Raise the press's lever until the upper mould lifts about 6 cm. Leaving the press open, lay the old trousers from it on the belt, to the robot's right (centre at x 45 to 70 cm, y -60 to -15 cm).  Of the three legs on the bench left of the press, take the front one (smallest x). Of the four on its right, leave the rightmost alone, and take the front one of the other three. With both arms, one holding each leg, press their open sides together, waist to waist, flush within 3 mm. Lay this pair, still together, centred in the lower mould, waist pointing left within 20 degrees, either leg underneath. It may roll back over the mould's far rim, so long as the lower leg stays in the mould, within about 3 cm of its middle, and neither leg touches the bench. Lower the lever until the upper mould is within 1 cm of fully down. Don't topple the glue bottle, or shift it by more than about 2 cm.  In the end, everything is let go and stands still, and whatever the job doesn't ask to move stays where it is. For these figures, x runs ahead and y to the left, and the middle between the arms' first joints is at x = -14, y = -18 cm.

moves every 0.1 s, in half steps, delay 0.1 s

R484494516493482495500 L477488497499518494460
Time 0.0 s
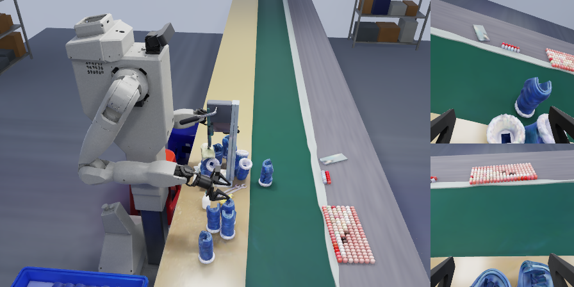C534 R520791573592539493490505401089e362774593 L537783693593534490499473404089e378775687

R466490534489462491500 L454478501499538488460
R448496538483452492500 L437474509501546488460e443472653
R446496534483454494500 L436480521505544489460e451466655
R450494538483454492500 L436472503500550486462e462462641
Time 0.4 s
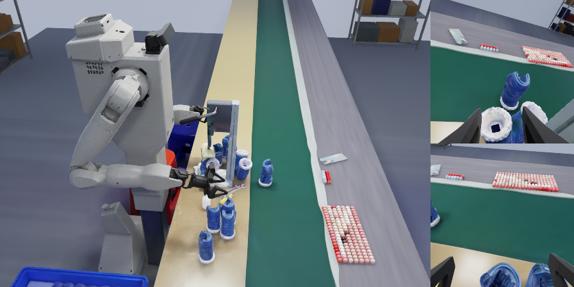C534 R515788579594533513515498401089e356770581 L529779692591527468476471407031e372772702

R452490540483454490500 L432468500500554484477e469458630
R452492538483454492500 L432472504500550486500e477458615
R450494538485454492500 L437478511503546488500
R451502544485454490500 L442476503501546488500
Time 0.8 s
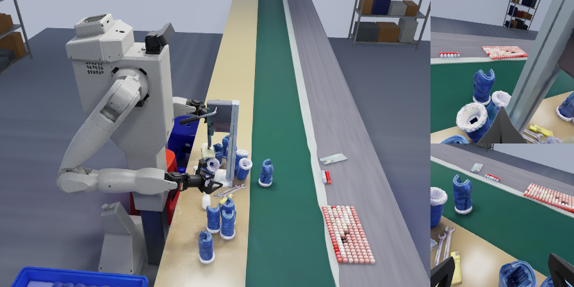C534 R505785588586528543548484414089e350762561 L515771691574515434439475425000e366764726

R449514550483454490500 L442478501501546488500
R449534560483454492500 L443478496501544488500e507476562
R445550569485452494500 L441480495501544488500e510482549
R446566575485454494500 L442482487498544486500
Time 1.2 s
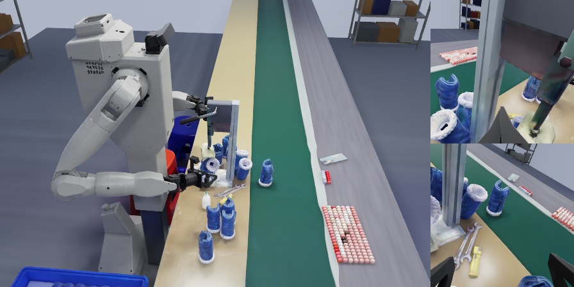C534 R497787598573526563568472432089e351757549 L503766688552508415418480447000e366759739

R452568576485454490500 L441482481498544486500
R456570575485456490500 L441484477501546488500
R460574571487458489500 L441482477500546486500e526496535
R470576552489464491500 L441482477498546486500e529502527
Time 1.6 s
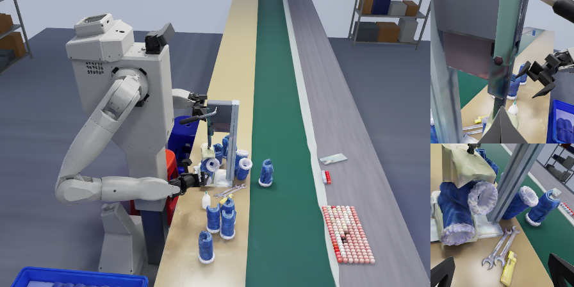C534 R486800614552529580583461460089e356758542 L490762683523503403403488477000e370756747

R478578539489468493500 L447478476498542484500
R490572519491476495500 L451482477498538486500
R499564506494484497500 L460484482501534488500
R500550500496490498500 L473486489501526492500
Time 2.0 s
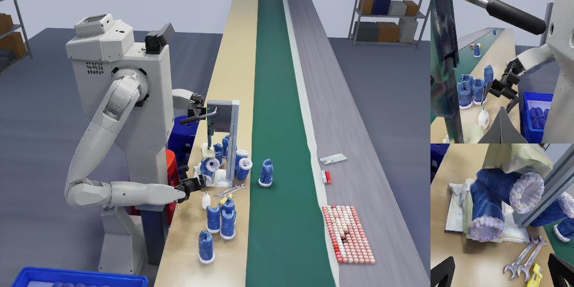C534 R482814621537532587587455480089e364762541 L478759677494500400400496506000e375756752

R498536502496492498500 L483490494501518494500e529484543
R496518504 L494494501500508496500e518484534
R496508504 L500498504
R494504505 L505498506
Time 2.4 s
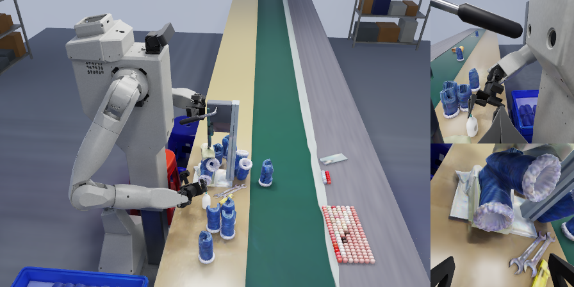C534 R483820621533534588587453485089e368763541 L474758675482499402402499518000e379754758

R496504504 L505498506
R496502502 L504500504
L504500504
L502500504
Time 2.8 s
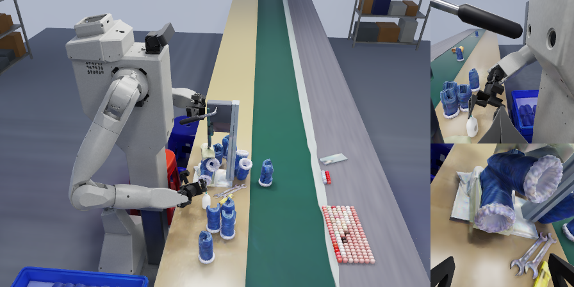C534 R482820621533534588587453485089e368763541 L474758675482499402402499518000e379754758

hold
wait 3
R500504532496504500500 L496496464
R502506566490506501500 L490492429
R506506586492506501500 L484488409
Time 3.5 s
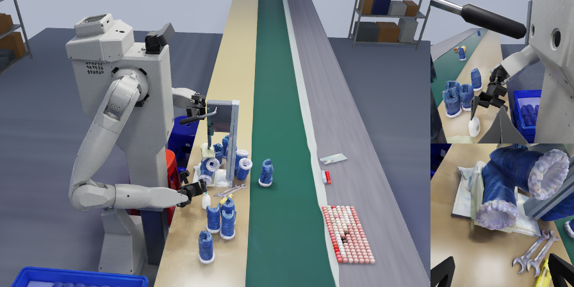C534 R482822623534538586587453486089e367764543 L474758672483500401401499517000e380755758

R510504585494504501500 L488484413
R525514564496504500500 L492486416
R532520553498504498500 L495484418
R535528544 L493480424
